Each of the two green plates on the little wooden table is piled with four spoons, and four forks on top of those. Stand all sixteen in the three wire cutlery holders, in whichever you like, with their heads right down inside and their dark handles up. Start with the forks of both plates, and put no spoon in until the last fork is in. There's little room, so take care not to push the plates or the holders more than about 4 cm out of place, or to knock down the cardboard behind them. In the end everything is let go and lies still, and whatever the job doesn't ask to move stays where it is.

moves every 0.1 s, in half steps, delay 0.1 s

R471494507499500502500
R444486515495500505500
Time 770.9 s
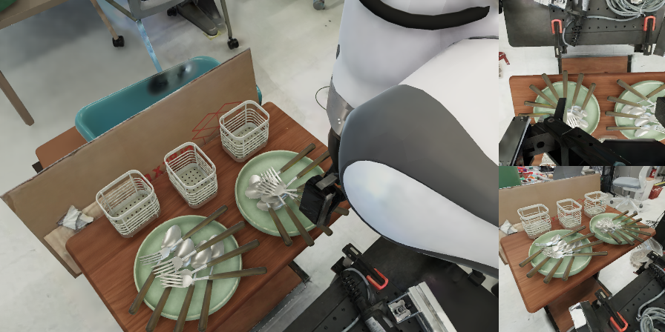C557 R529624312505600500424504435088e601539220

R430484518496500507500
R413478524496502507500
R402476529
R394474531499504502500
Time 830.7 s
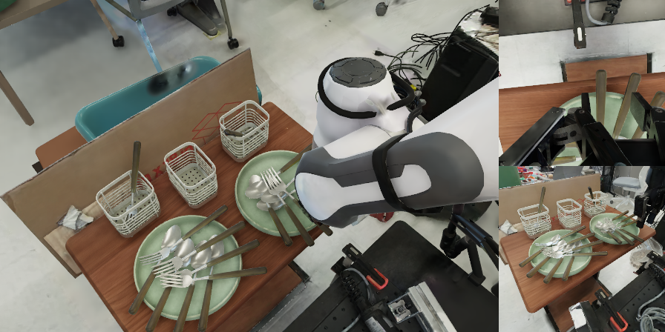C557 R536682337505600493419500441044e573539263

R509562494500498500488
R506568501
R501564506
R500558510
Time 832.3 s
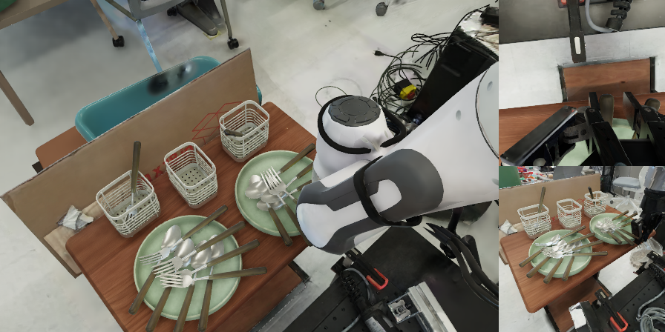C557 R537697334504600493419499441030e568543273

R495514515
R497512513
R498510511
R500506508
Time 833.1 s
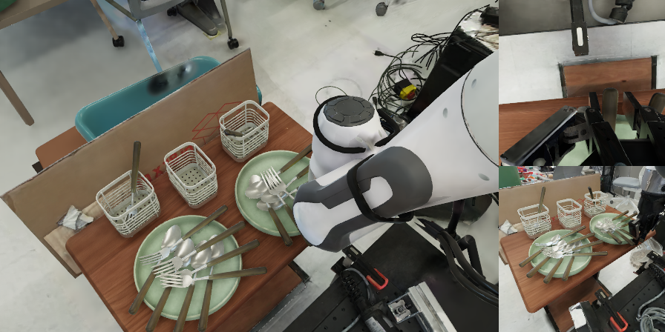C557 R536699336505600493420500440030e567544276

R501496498
R501496498
R500496498
R499496496
R499496496
R499496496
R501496498
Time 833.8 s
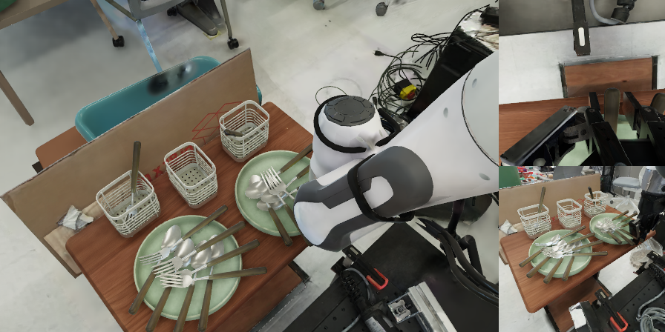C557 R536699336505600493420500440030e567544276

R501496498
R501498498
R501498498
R501498496
R501498496
R501498496500500500470
R503498495500500500470
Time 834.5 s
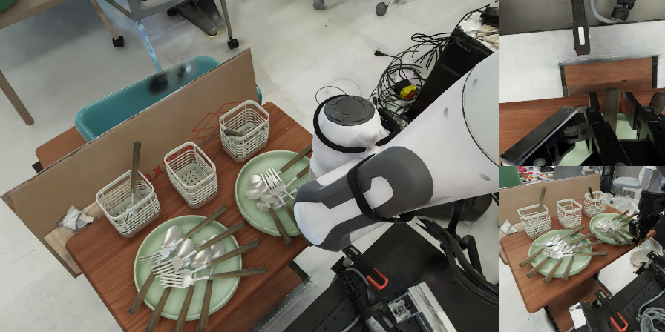C557 R536699336505600493420500440029e567544275

R503498495500500500473
R501498498500500500483
R500498498500500500486
R500498500500500500486
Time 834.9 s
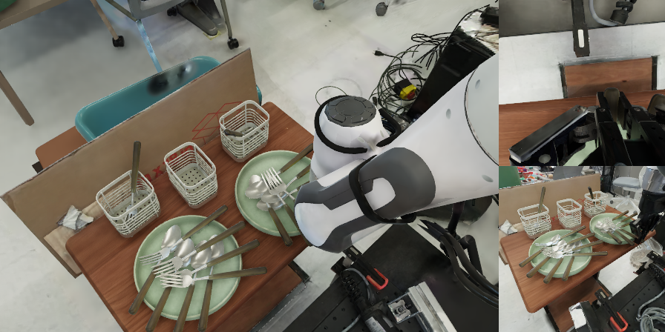C557 R537699336505600493420500440015e568544275

R501476498500500500486
R503454497
R504416493498504499490
R506386490495510497490
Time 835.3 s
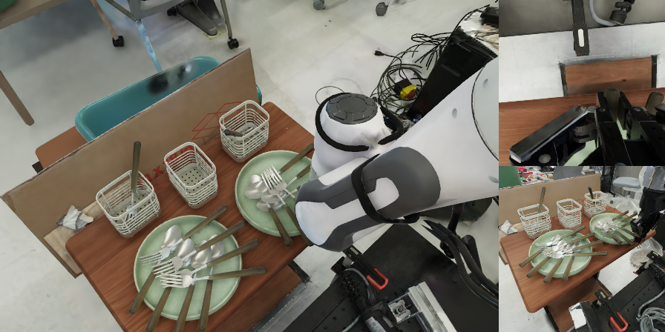C557 R537696336505600494420500440015e569543272

R498370490488524493490
R488368493483536490490
R471376500477544489490
R457386508473548488490
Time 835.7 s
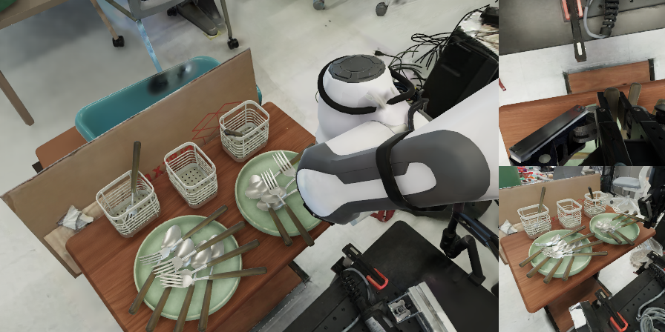C557 R538679334508599488414501448015e574538262

R442398516469548489490
R433406522467548489490
R424414528465548490490
R417422534463548492490
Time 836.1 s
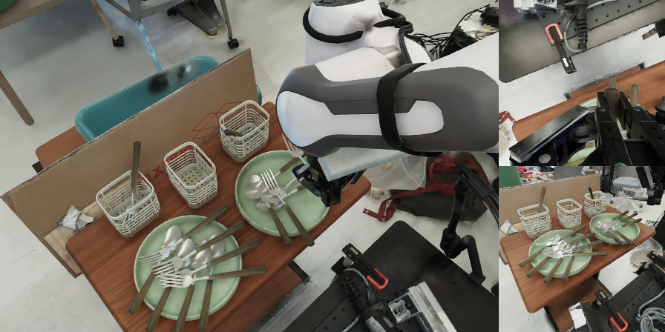C557 R533661334509596473405500469015e575537260

R411430539461548493490
R409434542460548495490
R408436544460548497490
R407436548459548499490
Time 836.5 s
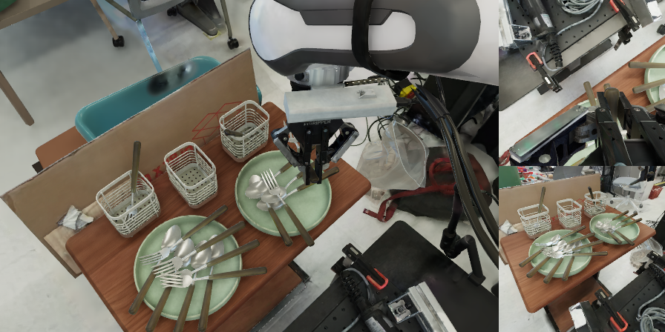C557 R523647336503590456400499491015e571540267

R405436549459548501490
R403438551459548501490
R400440554460548503490
R398444555460548505490
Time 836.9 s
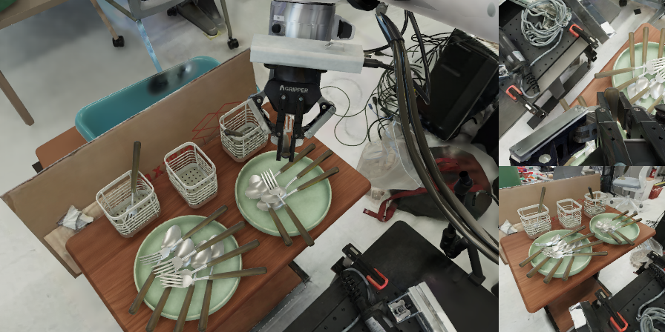C557 R510636340490581442401499515015e567545277

R398450555461546509490
R402454554463544509490
R423470547471534507490
R423474547471532509490
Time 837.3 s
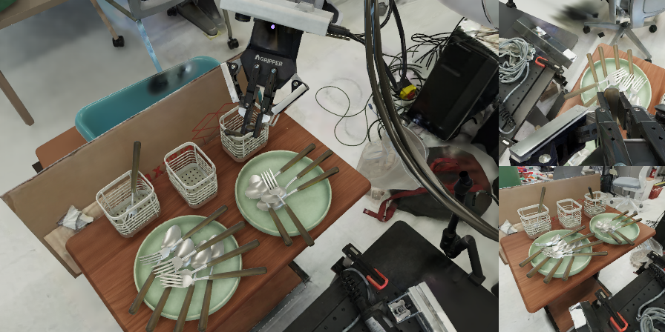C557 R497627344473570434407498537015e564550285

R416474546470534511490
R427478540474530510490
R422484543472530513490
R414486545471534515490
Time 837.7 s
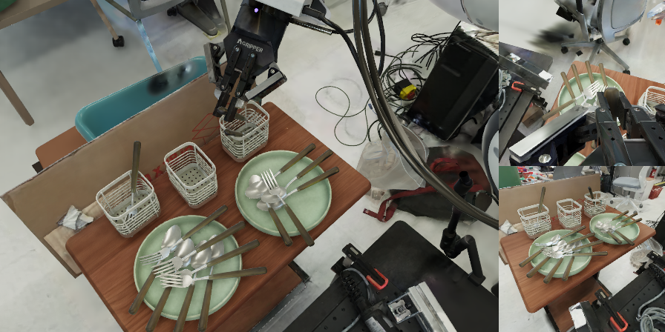C557 R487623348459562433414498551015e563554290

R424490542474530512490
R417498548475532514490
R407500552475536516490
R419502548479532515490
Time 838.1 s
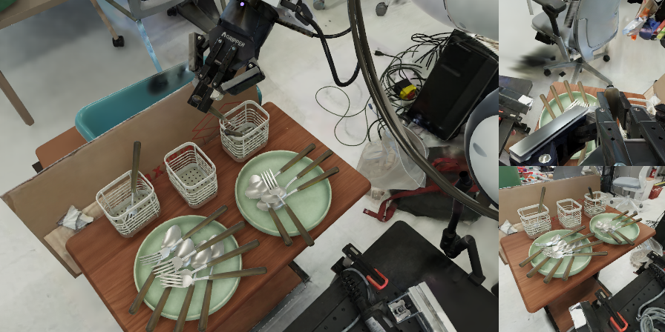C557 R477621352446552433422499562015e562557293

R415508549477534518490
R411510549476538520490
R424512542477532518490
R431526539477532518490
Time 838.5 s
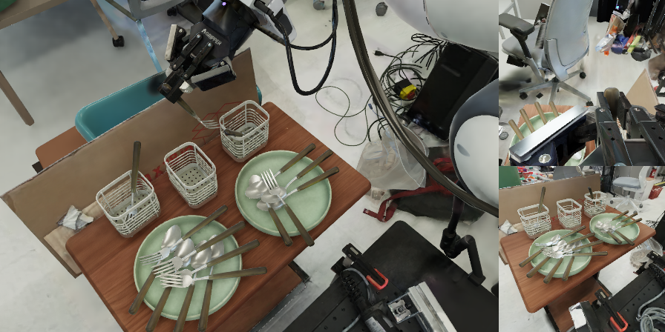C557 R465621356432542439432498574015e561559295

R436534535479530517490
R440536534479530517490
R457542528483524514490
R472542523487518513490
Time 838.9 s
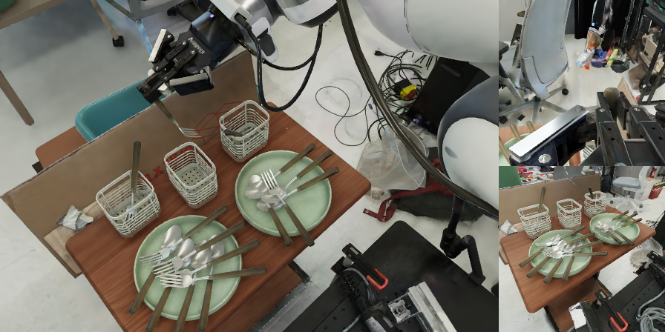C557 R456624360423533446442499582015e559561296

R484540520491512512490
R490534519492510510490
R492530518494508510490
R491528516494506510490
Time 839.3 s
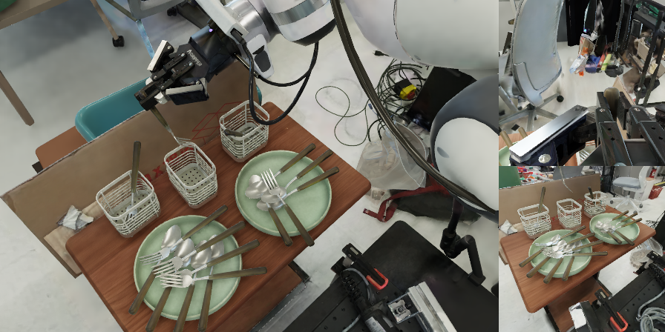C557 R455629360420529448446500584015e559563297

R491528516496506507490
R490522517496506507490
R491522516496506507490
R491522516496506507490
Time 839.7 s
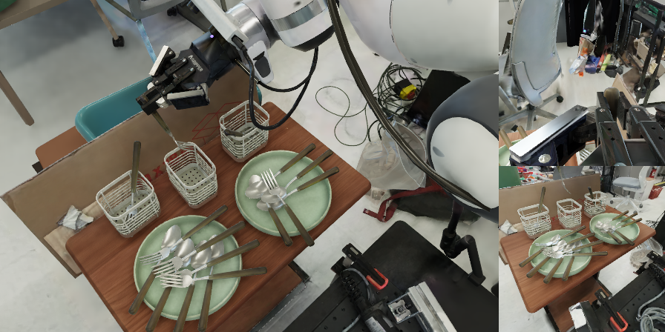C557 R455632360419528448446501584015e558564298

R491518516496506507490
R491516516496506507490
R491512516496506507490
R491512516496506507490
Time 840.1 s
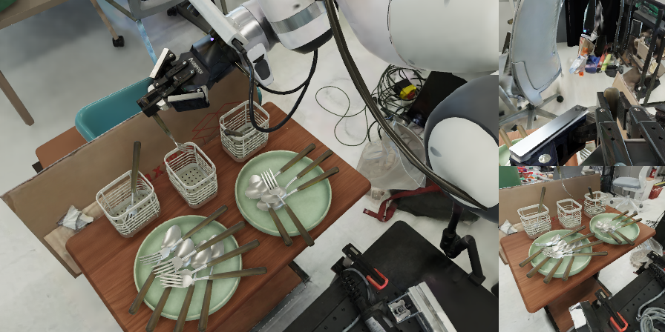C557 R455633360420528448446501584015e558564298

R491510516497506507490
R493510514497504507490
R496508511
R497502507
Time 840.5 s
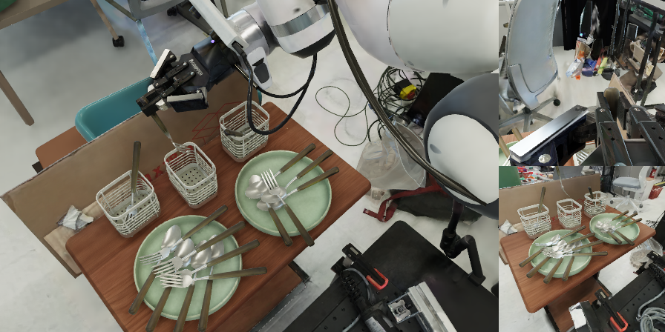C557 R454634361418526449448500585015e559565299

R497498505
R497496503
R497494503
R497498503
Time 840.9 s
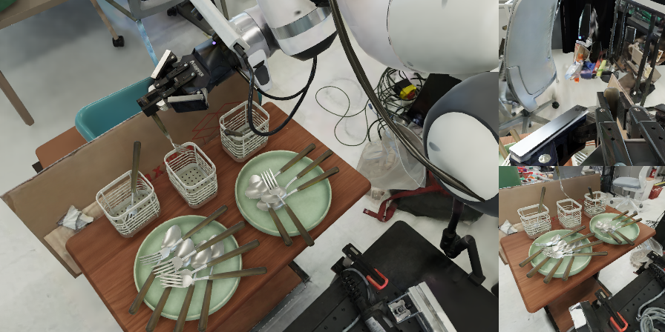C557 R454634362417524450448500585015e559566300

hold
hold
R500504498
hold
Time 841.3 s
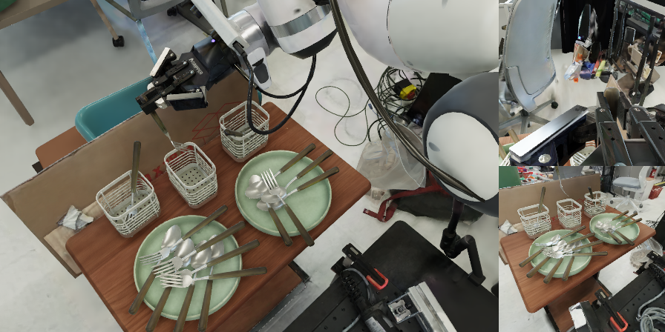C557 R453634362417524450448499585015e559566300

hold
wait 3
R495530495
R492560492
R492558494
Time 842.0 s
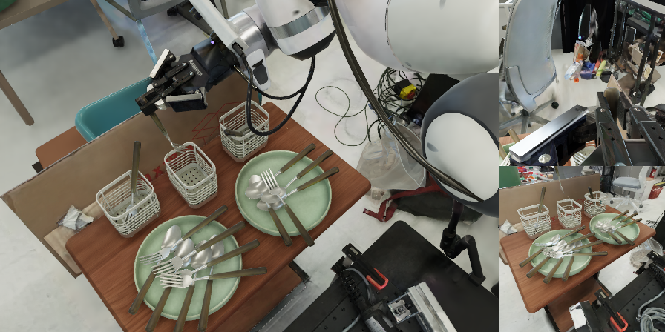C557 R453635362417524450448500585015e559567301

R498574499
R503576503
R506576509
R506554509
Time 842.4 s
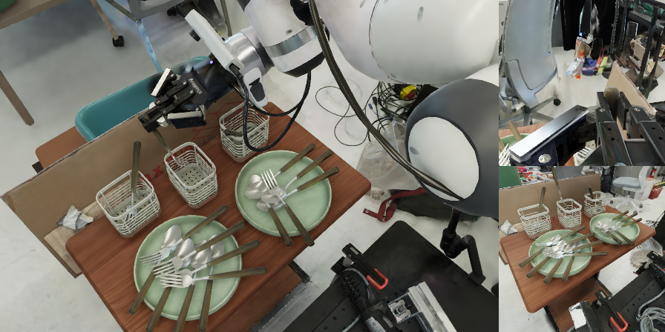C557 R452646361418525449448502585015e557571303

R507546511
R509538510
R509536512
R511530510
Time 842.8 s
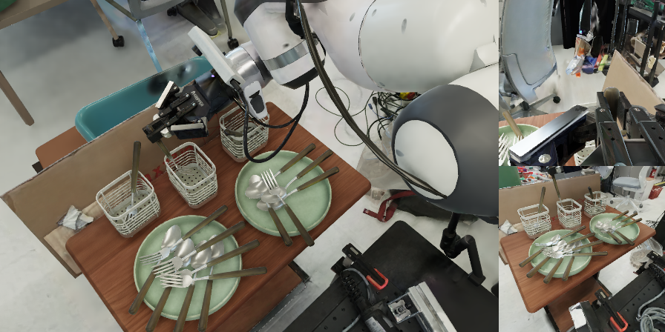C557 R452653362418525449448502585015e556575305

R510526508
R510524508
R510522508
R508520506
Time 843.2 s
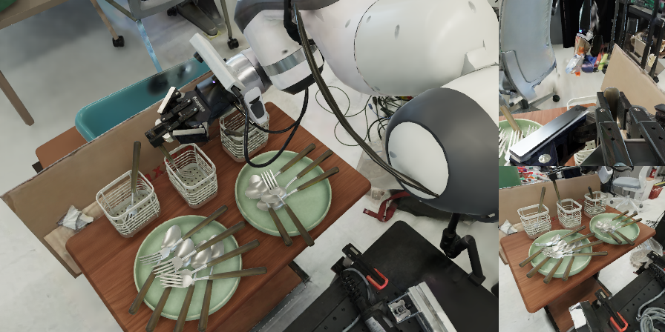C557 R452657362417525449448502585015e556577307

R511518504
R515518501
R515516501
R515512501
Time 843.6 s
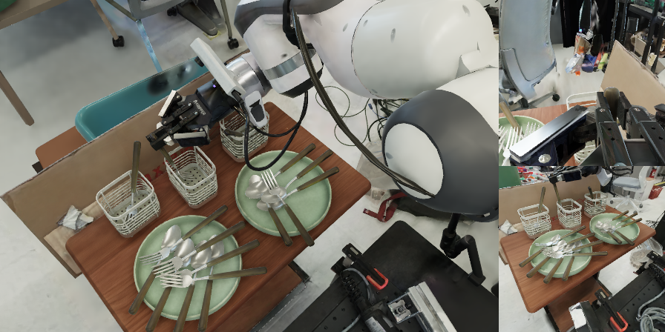C557 R453660362417525449448502585015e555578307

R513508501
R513504501
R513504501
R513504501
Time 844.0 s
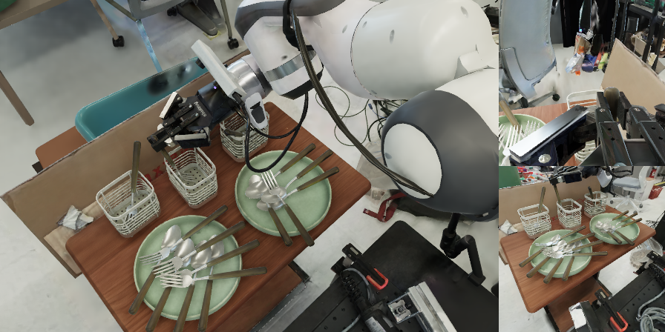C557 R453660362417524449448502585015e555578308

R511502502
R510502498
R505502497
R503502493
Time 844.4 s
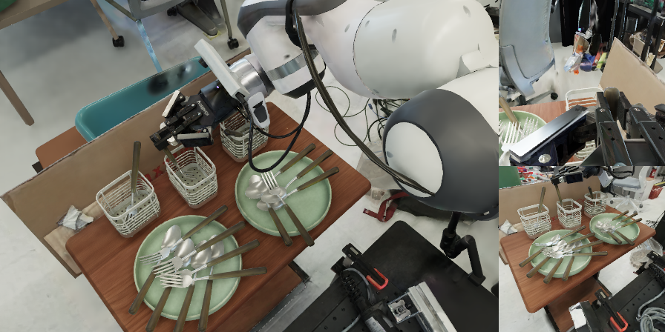C557 R454661363417525450448500585015e556578308

R503500493
R501498496
R501498496
R500496498
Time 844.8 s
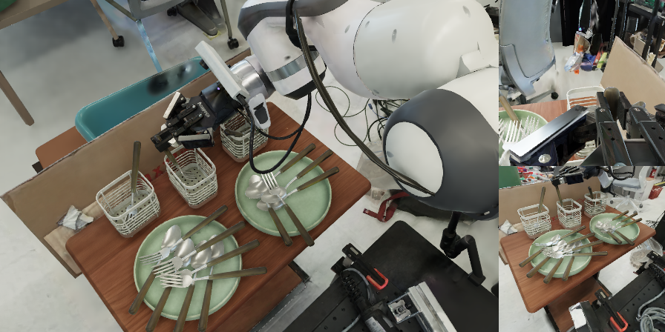C557 R454661363417525449448500585015e556578308

R500496498
R500494498498500500516
R500494498498500500516
R501492498498500500516
R504490499498500500508
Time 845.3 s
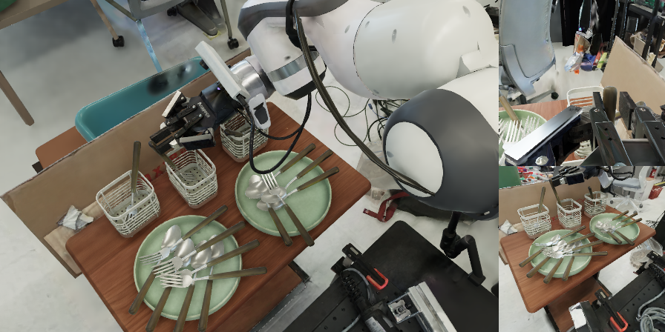C557 R454661363417525449448500585027e556578308

R520466506500500500500
R536442512501500498500
R561434504507490486500
R579434494513480476500
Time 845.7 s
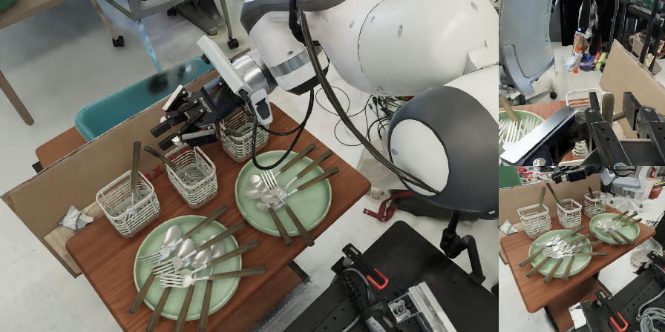C557 R456658364418526449447498585031e557576307

R583450479516470470515
R579464469517466467515
R571480463519466467512
R566492464521464466500
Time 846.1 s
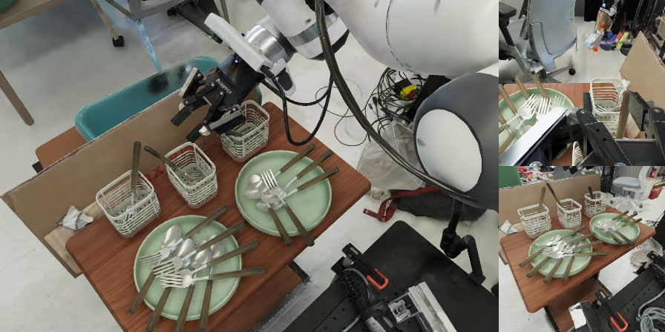C557 R469650361430541442435497576044e560569303

R563496463523464468500
R563498463526464471500
R563500463529462475500
R567500462531460476500
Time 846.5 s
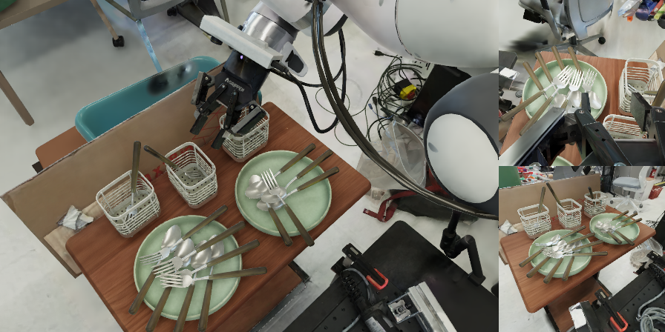C557 R479650356450559437422500562046e559564298

R568504457532460480500
R570506457533460482500
R570510457535462484500
R569514459538462485500
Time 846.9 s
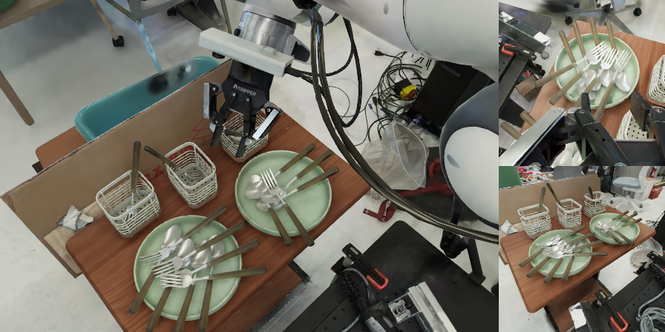C557 R490651351471574439410501544046e559558292

R569518459539462489500
R568518457539462491500
R569520459539462493500
R569522459540460495500
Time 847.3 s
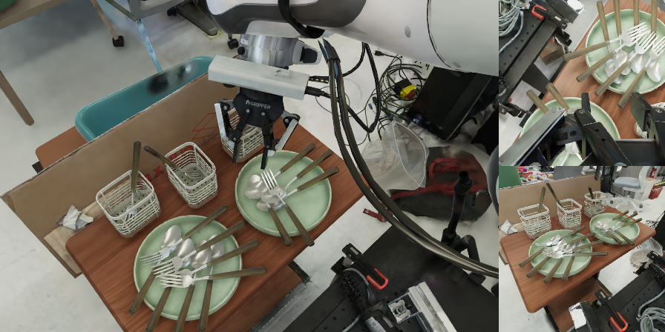C557 R500654346488585449403501526046e561550282

R566524458540460497500
R566524458541460499500
R564526458542460503500
R564526458542460505500
